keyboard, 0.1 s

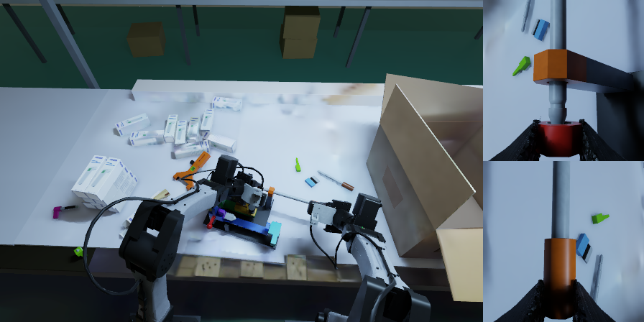R 269 755 402, -27 61 74, 23 -71 67, 20. L 56 757 478, 74 59 34, -25 70 -67, 28. Camera 872, -1 78 62, 100 1 0

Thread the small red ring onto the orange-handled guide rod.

R> x20 L> d1 s1 x28
